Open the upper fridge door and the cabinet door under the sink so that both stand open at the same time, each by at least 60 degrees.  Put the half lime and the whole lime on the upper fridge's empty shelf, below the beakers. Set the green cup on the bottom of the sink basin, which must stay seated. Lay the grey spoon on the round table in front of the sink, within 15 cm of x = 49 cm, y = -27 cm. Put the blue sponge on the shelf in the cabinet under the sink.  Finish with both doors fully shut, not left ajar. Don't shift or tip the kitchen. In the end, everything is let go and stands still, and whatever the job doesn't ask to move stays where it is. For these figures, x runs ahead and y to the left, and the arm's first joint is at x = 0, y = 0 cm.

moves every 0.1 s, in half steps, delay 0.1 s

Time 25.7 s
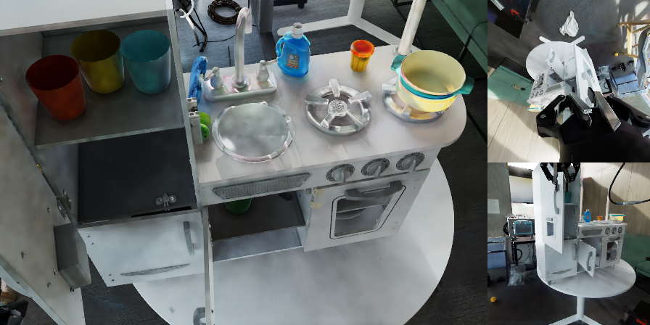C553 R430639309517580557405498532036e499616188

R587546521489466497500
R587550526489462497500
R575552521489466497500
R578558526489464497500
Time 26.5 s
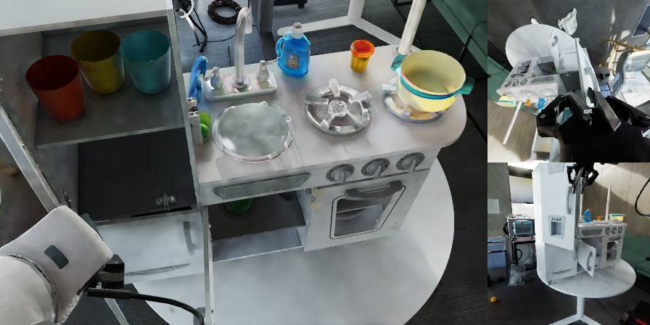C553 R450638322498581559400498499036e512616184

R558574535494462497500
R555578538494462497500
R551582543495460498500
R541582542495460498500
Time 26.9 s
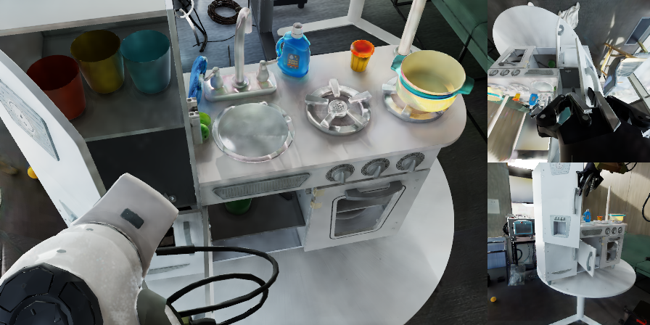C553 R460640331488579560402499481036e517615186

R539586547493460499500
R535588552492458498500
R529588548492460498500
R526590552494458497500
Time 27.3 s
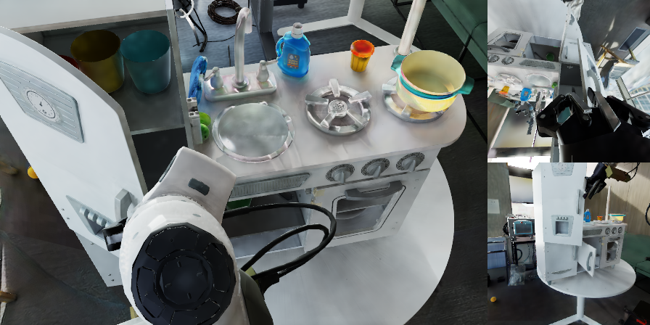C553 R471642341475577559408500462036e524614192

R525590555495456498500
R519588551494458497500
R520586553494456497500
R517582557494456497500
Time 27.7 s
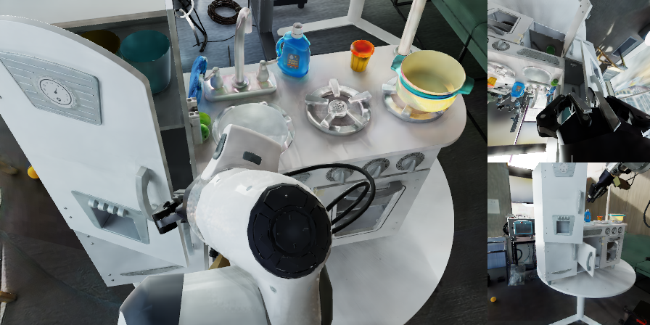C553 R479646350466575557415501448036e528613198

R510578556494458497500
R511578562494456497500
R510580565494454497500
R505580559491456496500
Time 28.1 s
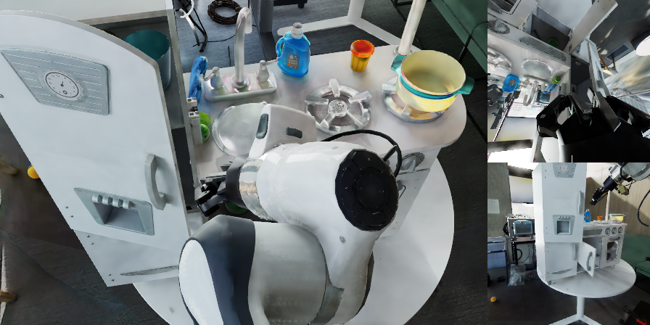C553 R489649361454571553427504432036e531612209

R498582563491456496505
R488584566494454497505
R480582563494456497500
R472586570494458497500
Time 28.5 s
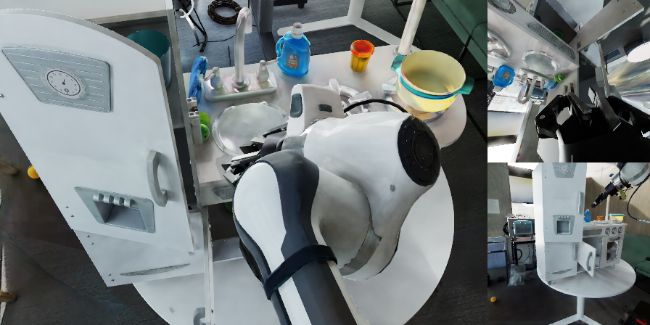C553 R494653371445568548438506422041e530611220

R463586575495458496500
R458582573495462496500
R449584578497464495500
R441586580497466495500
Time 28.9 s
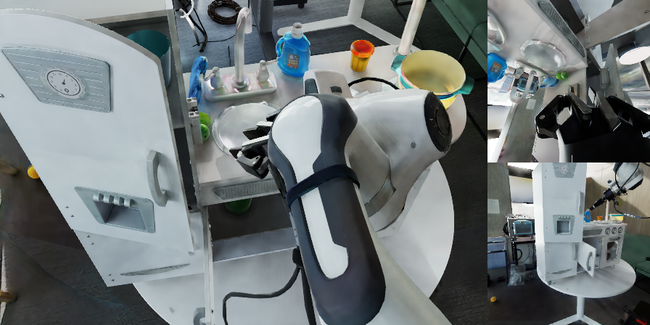C553 R495656382435563543451508413041e520611236

R438588575497468495500
R442592573494470494500
R448592563493474495500
R451586552491476496500
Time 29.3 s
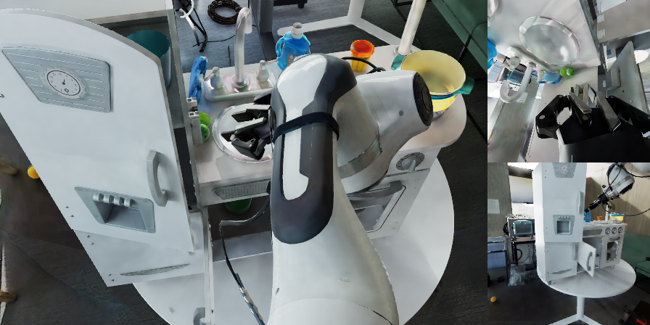C553 R490661394429559539461513409041e507616252

R453580539492480498500
R454570525490482499500
R456564515488484500500
R456560508488484500500
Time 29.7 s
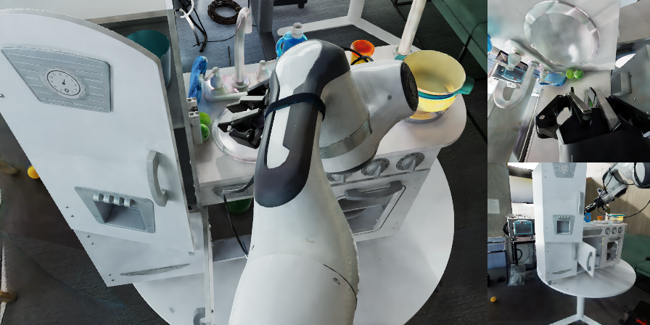C553 R488664402427558537466516407041e503621262

R458560502488486500500
R460560501487486500500
R459562500487486500500
R461562499486486499500
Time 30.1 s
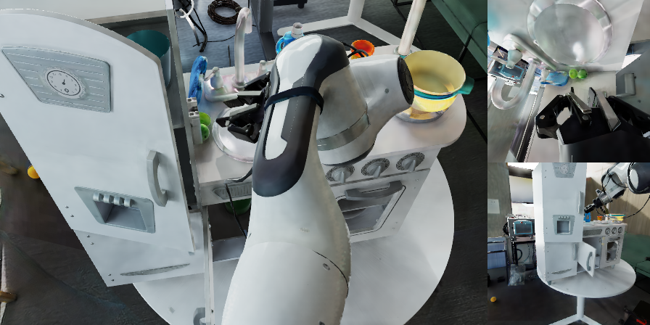C553 R487665405426556536468517407041e503624267

R461564496486488499500
R461562492486490499500
R462558484486490499500
R463556482484490500500
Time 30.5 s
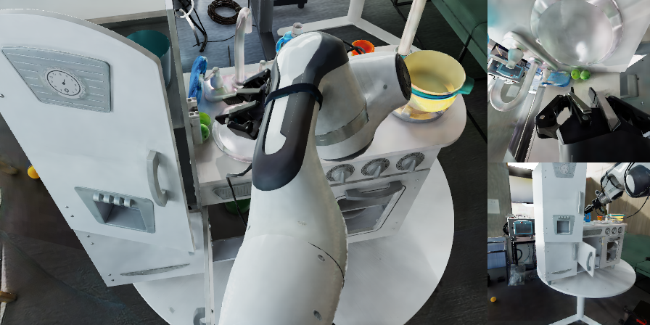C553 R487666408425556535469518406041e503626269

R463554479484490500500
R465554478484492500500
R471550484486494499500
R480536488490496499500
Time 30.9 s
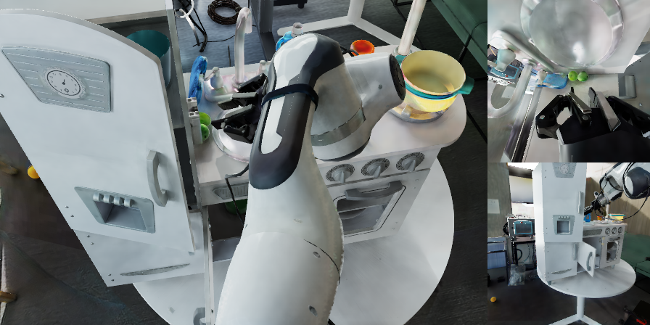C553 R483670406424557530473514405041e502627271

R488518491493500499500
R496502493
R501492493
R503492494
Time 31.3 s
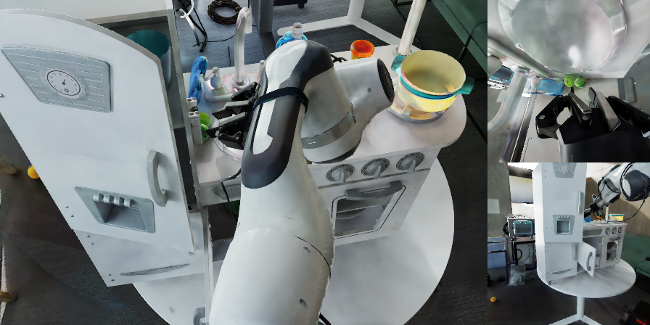C553 R481674406424558528474511404041e501628272

R503492494
R503494494
R503496494
R502500495
